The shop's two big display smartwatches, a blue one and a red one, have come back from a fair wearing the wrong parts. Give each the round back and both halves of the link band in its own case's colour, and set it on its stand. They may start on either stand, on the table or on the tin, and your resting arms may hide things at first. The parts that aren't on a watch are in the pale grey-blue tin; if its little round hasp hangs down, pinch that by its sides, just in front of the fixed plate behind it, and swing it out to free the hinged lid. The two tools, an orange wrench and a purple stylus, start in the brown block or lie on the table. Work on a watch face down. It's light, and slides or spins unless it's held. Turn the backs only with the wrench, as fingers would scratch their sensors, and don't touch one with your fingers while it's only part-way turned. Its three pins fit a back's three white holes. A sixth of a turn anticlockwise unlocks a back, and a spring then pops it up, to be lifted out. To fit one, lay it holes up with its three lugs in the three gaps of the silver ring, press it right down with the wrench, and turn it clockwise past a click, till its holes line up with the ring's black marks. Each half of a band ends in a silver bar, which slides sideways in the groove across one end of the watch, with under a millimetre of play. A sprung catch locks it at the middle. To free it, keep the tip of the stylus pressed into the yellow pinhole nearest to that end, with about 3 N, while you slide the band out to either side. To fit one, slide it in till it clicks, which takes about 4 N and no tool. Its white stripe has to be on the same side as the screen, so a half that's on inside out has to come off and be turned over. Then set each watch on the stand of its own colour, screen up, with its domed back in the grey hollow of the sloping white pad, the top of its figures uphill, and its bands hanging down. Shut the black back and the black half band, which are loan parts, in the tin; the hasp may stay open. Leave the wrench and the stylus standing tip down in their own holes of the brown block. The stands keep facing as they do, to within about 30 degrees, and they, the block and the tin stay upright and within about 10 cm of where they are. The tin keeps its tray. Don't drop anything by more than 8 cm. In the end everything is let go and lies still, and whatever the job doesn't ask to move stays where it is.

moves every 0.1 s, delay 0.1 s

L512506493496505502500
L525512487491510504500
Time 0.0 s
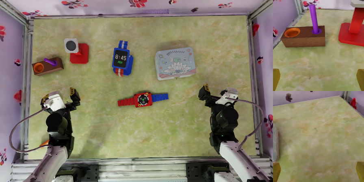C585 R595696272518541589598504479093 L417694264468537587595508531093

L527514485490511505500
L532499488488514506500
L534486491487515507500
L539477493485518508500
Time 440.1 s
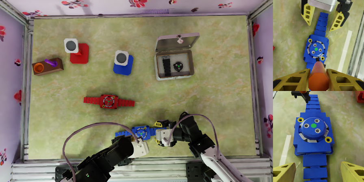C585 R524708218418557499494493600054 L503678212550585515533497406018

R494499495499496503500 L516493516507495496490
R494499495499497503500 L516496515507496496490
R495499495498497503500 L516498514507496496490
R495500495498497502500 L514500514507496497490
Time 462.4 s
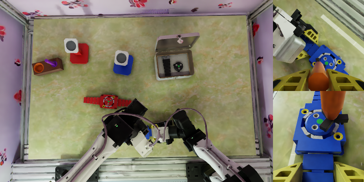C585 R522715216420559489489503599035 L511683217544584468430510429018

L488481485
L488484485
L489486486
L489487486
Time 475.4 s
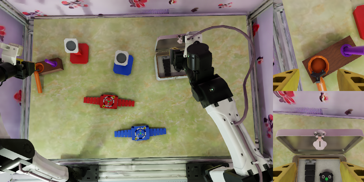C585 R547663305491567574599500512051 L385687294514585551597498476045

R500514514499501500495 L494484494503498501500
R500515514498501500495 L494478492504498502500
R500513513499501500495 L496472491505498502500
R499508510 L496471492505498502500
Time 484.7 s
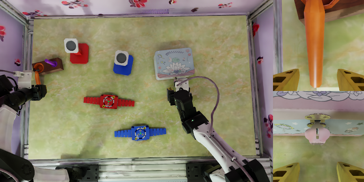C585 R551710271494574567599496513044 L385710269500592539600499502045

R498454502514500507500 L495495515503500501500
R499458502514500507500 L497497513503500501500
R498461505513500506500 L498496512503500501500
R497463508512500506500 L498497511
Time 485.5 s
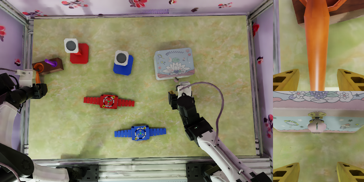C585 R552706268492572569599497514044 L385713271500593538600499502045

R496468511511501506500 L497496513503500501500
R497476510509501504500 L498496510
R498487507506501503500 L497494510
R500494504503500501500 L497493510503500501500
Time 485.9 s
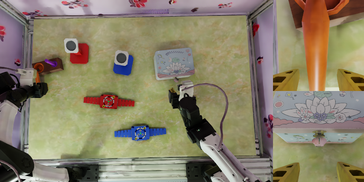C585 R550698270489565575599501514044 L385714272501593538600499501045

R501498502 L497493510503500501500
L498494508
L500497505
L501499503
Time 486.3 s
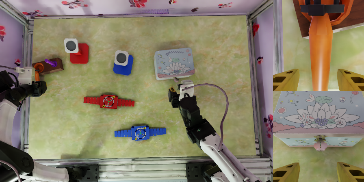C585 R550697271488564576599501514044 L384713274500592539600500502045

hold
hold
hold
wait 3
R493503487498493497540 L500500500500500500462
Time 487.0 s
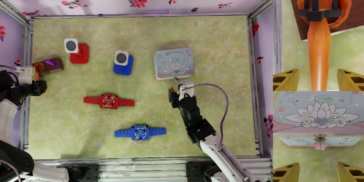C585 R550698271488564576599501514044 L384712274500592540600499502045

R485506475496486494540 L500500500500500500462
R481506467494480491530 L500500500500500500482
R477507464492476490510 L499500500500500500490
R480509463490475488505 L500500500500500500490
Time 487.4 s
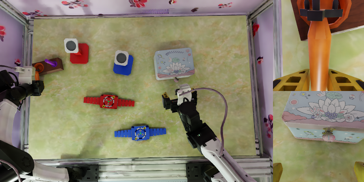C585 R547697265482564575597498525090 L384712274500592540600499501018

R482511462488474487500 L499500500500500500490
R482513460487474486500 L499493500502500501490
R482512459487473486500 L499486500503500502490
R481509460488473486500 L503480494503500502490
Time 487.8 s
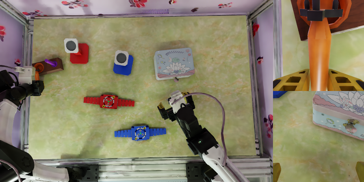C585 R542697256473571565588490547093 L384712274500592540600499501018

R480505462489473487500 L506474488503500502490
R479501464490473488500 L512470478501501501490
R479499465490473489500 L517468470499503501490
R480498465490474488500 L519476471496509501490
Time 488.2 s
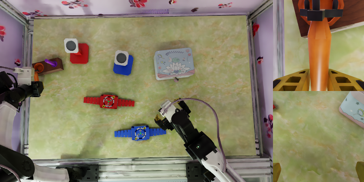C585 R536699246467579552572485568093 L385708273499591542600500501018

R481498464490474488500 L522488474492515502490
R482499463489474488500 L522499478490522503490
R483501462489474487500 L523502480488526503490
R484502461488474487500 L520501483489528504490
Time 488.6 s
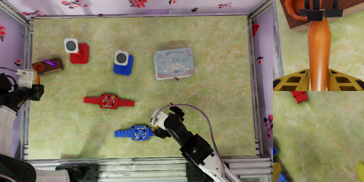C585 R530697237464585539551483584093 L389705269502592538599503489018

R485505460487474486500 L518502486489528505490
R487508460486474485500 L518507485488529504490
R488510460486474484500 L518511483487529504490
R488510460486474484500 L517511482486529505490
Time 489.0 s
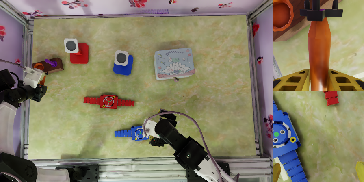C585 R523695228464590526527483595093 L394704270506594533593507464018

R489509460487475484500 L516510481486529505490
R488514468488479485500 L515508481486529506490
R488519476489483487500 L513509480485528507490
R489528486490489489500 L512509479485528507490
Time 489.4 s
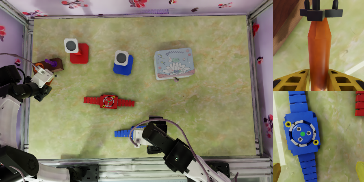C585 R517695220469594514503487599093 L398706270509597524580507440018

R491532492491493492500 L511509478485527507490
R494526494493496494500 L508507477486521505490
R498517492495497497500 L507507478486520505490
R502511489496497498500 L507507479486520505490
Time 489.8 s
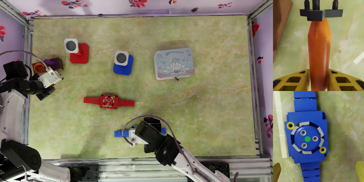C585 R515703219475596508497491600093 L402708270509598516563507423018

R504510488495498498500 L507510481487519505490
R506510488495498497500 L507512482487517505490
R504506489495498497500 L504513481488512504490
R503505490495498498500 L501512481489508503490
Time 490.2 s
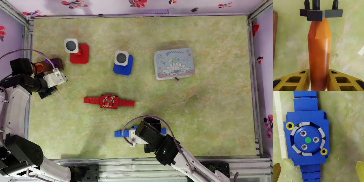C585 R515704219475596508497491600093 L404711271507599511550506414018

R503505490495498498500 L499510481490505502490
R503505490495498498500 L499509481491504502490
R503504491496498497500 L500510481492503502490
R504505492496499497500 L500510481492503502490
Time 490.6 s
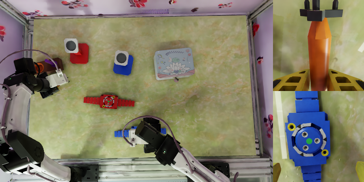C585 R515704218474596507496492600093 L405713271507599508547504412018

R505505493497499497500 L500510481492502502490
R505504496497500497500 L500510481492502502490
R504504497498500497500 L500509481492502502490
R503503498 L500509481493502502490
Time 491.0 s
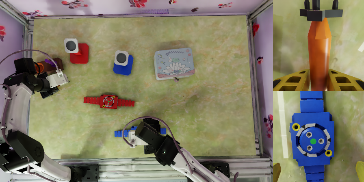C585 R515704217474597505495493600093 L405714271507599508546504411018

R502503500 L500509481493502502490
R500502501 L500508483493502501490
L500503489496502501490
R499500502 L500500493497501500490
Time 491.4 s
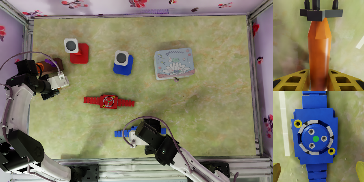C585 R516705216476597504495495600093 L404716268506600504545501411018

R499499502 L501500493497501500490
R499498502 L502500494
R499498502 L502500495
R499498502 L502500496
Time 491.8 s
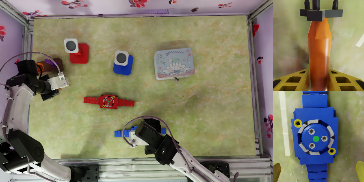C585 R516705216477597503495495600093 L404716267505600503544500410018

R499498502 L501500497
R499498502 L501500498
R499498502
R499498502
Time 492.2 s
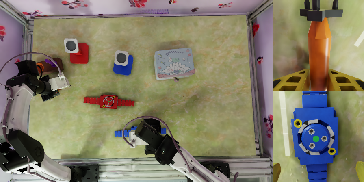C585 R516705216477597503495495600093 L405716266505600501544499410018

R499498502
R499499501 L500500500500499500528
L500499500500499500528
L500499501500499500519
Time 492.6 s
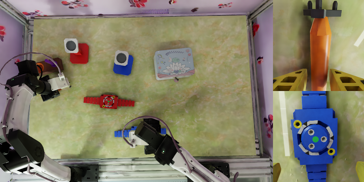C585 R516705216476597504495495600093 L405716266505600501544499410035

hold
hold
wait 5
L500490498
L502481495
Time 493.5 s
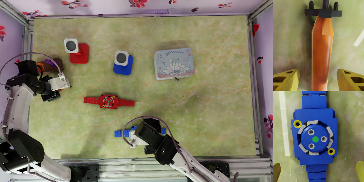C585 R516705216476597504495495600093 L405716266506600501544498410044

L497473493501497500500
L492464493502493500500
L487456493503489501500
L484451494504486501500
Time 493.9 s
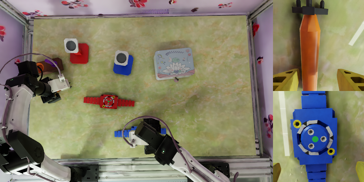C585 R516705216476597504495495600093 L406714263507600496546494412044

L484460499504480501500
L488471503503476501500
L493480505501458500500
L496484504500441500500
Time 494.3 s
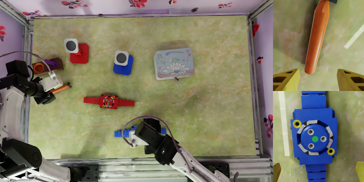C585 R516705216476597504495495600093 L402706262507600498563494422044

L496487503499428500500
L496489503499421500500
L496489504499418500500
L496489504499416500500
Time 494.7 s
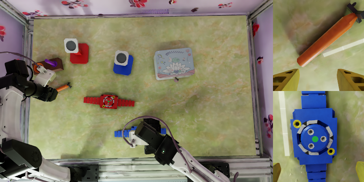C585 R516705216476597504495495600093 L402705262507600498597493476044

L496489504498415500500
L495489504498414500500
L495489504499414500500
L495489505499414500500
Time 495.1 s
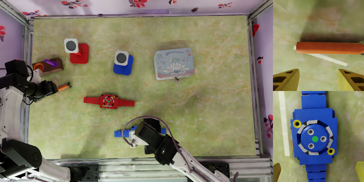C585 R516705216476597504495495600093 L402705261507600497585495553044

L495489506499414500500
L494489506499414500500
L495490509502432497500
L496490512505450494500
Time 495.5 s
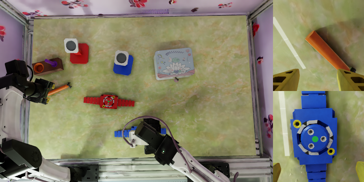C585 R516705216476597504495495600093 L403705261507600497521501598044

L496490512506469495500
L495492513509476493500
L494493514511479492500
L493494513512478491500
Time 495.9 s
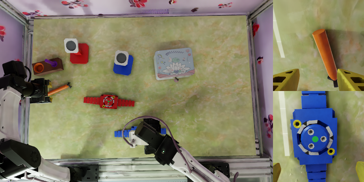C585 R516705216476597504495495600093 L403705262513599500487501599044

L492495511513478490500
L493494509514478490500
L493491510515479491500
L494486513515485494500
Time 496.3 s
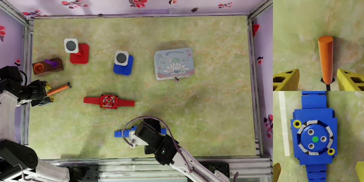C585 R516705216476597504495495600093 L402708260522597507466501594044

L494484516513491497500
L495484516512495500500
L496485514510497501500
L495486512510498501500
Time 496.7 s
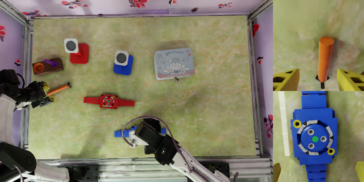C585 R516705216476597504495495600093 L401708261525596513457499590044

L496486511509499501500
L496487509508499501500
L496492506505499501500
L497498503
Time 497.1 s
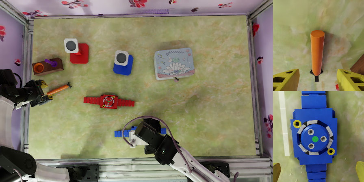C585 R516705216476597504495495600093 L401705264524595520456492589044

L499502500
L500502499
L500502499
hold
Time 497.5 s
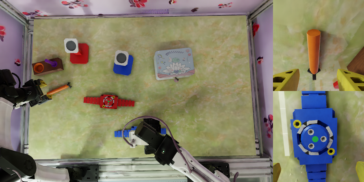C585 R516705216476597504495495600093 L400704264523595521455491589044

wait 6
R499506500499500499500 L500507498498501499500
R499511499498499497500 L499513498497502498500
R498517498497499496500 L499519497496503497500
R498522498496499494500 L500524496495504496500
R497518500497500496500 L501519498496504497500
R496514502498500497500 L501516499497504497500
R494510503499500498500 L500513501497504498500
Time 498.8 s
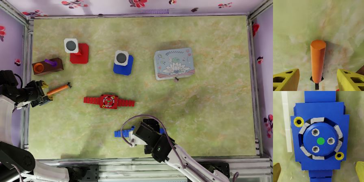C585 R517710215482598500493498600093 L400709263526595517456495590044

R493510503 L500513501497504498500
R492510504499500498500 L499513501497504498500
R492509505499500499500 L500512500497503498500
R491507507 L501510500497503498500
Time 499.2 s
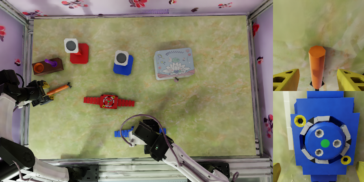C585 R517713214485599498493501600093 L399712263527595516457497590044

R491504507 L501511499497502498500
R491502507 L501512499497502497500
R490500507 L501510499497502498500
R490500508 L501508499497502498500
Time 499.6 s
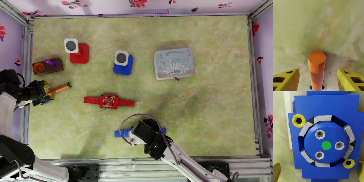C585 R517714214486599497493502600093 L399714263528595514458499591044

R492501506 L501505499498502498500
R495501504 L501504500498502499500
R498501502 L502505499498502498500
L502505498498502498500
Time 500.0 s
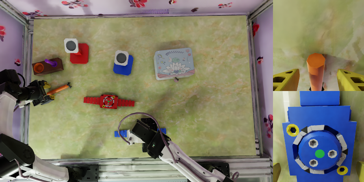C585 R515714215485599498493501600093 L399715264528595514458499591044

L502505497498502498500
L503503497
L502501498
hold
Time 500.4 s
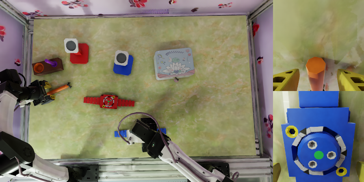C585 R515714215484599498493501600093 L399716263529595513459501591044

hold
hold
hold
hold
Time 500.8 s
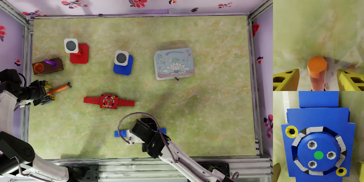C585 R515714215484599498493501600093 L400716263530595512459501591044

R500500500500500499460 L500500500500500500462
R500500500500500499460 L500500500500500500462
R501500500500500499479 L500500500500500500482
R502500499499500499487 L500500500500500501489
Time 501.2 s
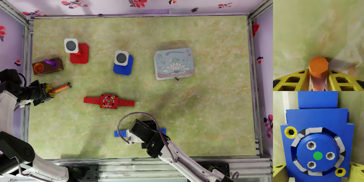C585 R514714216484599498493500600066 L400716263530595512459501591019

R502500499499500499487 L500500500500500500489
R501500499500500500487 L500500500500500500489
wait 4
R501496500 L500489500502500502490
R501493500501500502490 L500479500505500503490
R500488500502500503490 L501469501507501505490
R500484499503500504490 L502460502510502507490
R500475499504500507490 L499457504511506511490
R500467500506500509490 L495461504511510514490
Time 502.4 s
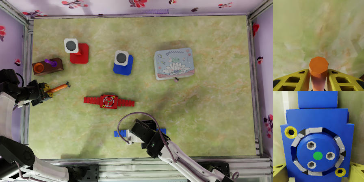C585 R514714216484599499493500600066 L399711264528595516460496591019

R501471500505500508490 L493469504511514517490
R501480499503500505490 L492473505510517520490
R503491497 L492473507511518523490
R504494496 L491471510513519525490
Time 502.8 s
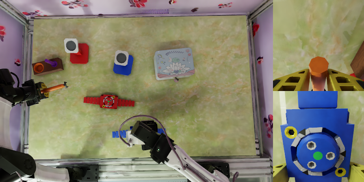C585 R513707216478597503493495600066 L398703264520596520472486595019

R504494497 L490470512515519526490
R504494497 L488469513515519527490
R503494497 L486468515516518527490
R501494498 L486467516516518527490
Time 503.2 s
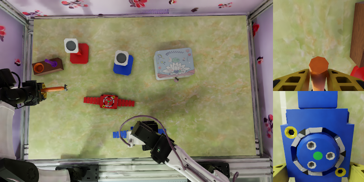C585 R514707216478598503493496600066 L398698265508597525493476597019

R500496499 L486467517517518527490
L486466518518518527490
L485467520519518528490
L485467521519518528490
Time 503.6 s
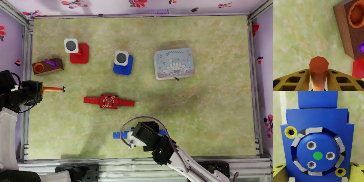C585 R514706216477597503493495600066 L397694266496595533516468594019

L484467522520518528490
L484467522521518528490
L483466521522517528490
L482465520523517528490
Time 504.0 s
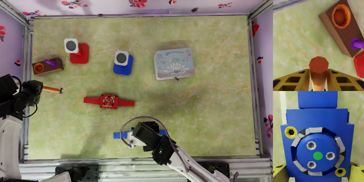C585 R515706216477597503493495600066 L396692267488590543538465585019

L482463521524517528490
L482462522525517528490
L483460522526517528490
L483458522526517528490
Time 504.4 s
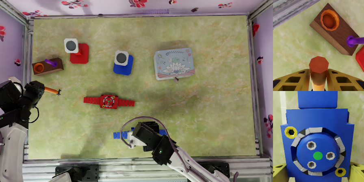C585 R515706216477597503493495600066 L395691268482582554559465573019

L485456521527517528490
L487454522528518527490
L489453522528519527490
L490451521528519527490
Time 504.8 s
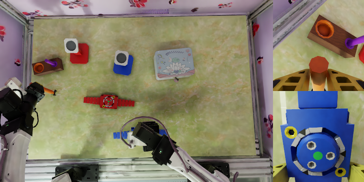C585 R515706216477597503493495600066 L392691269479572566576470558019

L492450521529520527490
L493448519529520527490
L493450517529520527490
L493453515529520528490
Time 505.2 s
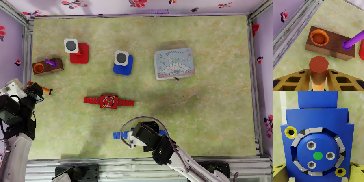C585 R514706215477597503493495600066 L390690270481561577589477540019

L493457513528519527490
L493462512526519526490
L495467511524516523490
L498470510520512518490
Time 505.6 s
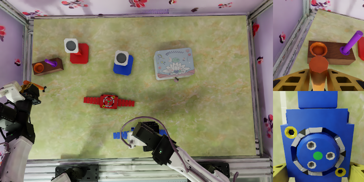C585 R514706215477597503493496600066 L387687271486546588597488522019

L501470509517508514490
L502468508515506512490
L500470507513504510490
L500474505512502508490
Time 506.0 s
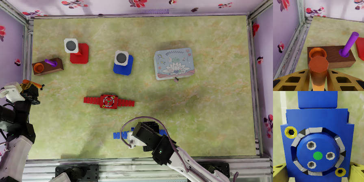C585 R514706215477597503493496600066 L387686272490540591599493514019

L499475505512501508490
L498476504511501507490
L498477505510501506490
L497477505509500506490
